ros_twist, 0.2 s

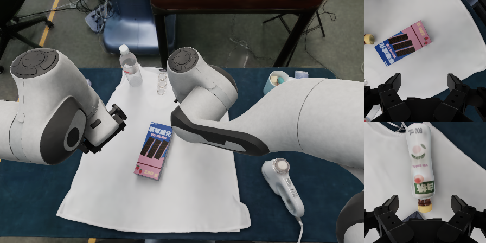R 518 -52 145, 9 -10 -99, -77 -64 0, 85. L 371 188 274, -3 -4 -100, -73 68 0, 75. Camera 173 -27 878, 38 2 -92, 1 -100 -1

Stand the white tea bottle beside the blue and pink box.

right_twist: {linear: {x: 0.026, y: -0.011, z: -0.001}, angular: {x: -0.11, y: -0.07, z: 0.18}}
right_gripper: {position: 0.085}
left_twist: {linear: {x: -0.013, y: 0.001, z: 0.039}, angular: {x: 0.06, y: -0.06, z: -0.11}}
left_gripper: {position: 0.076}
